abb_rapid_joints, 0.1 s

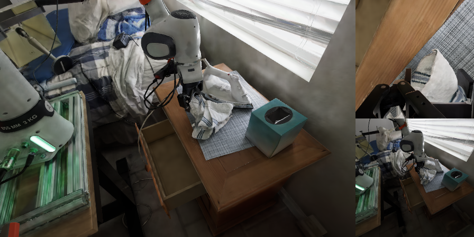R joints 27 41 -20 -129 47 164 26, 493 -9 50, 1 -1 -100, 87 50 0, 65. Camera 281 -499 561, 18 65 -73, 91 -40 -13
MoveAbsJ [27.0,41.0,-20.5,-129.1,47.3,163.9,26.3], vmax, fine, tool0;
g_MoveTo 64.6;

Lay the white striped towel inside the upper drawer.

MoveAbsJ [27.4,40.3,-21.1,-129.4,46.5,161.9,26.9], vmax, fine, tool0;
g_MoveTo 24.4;
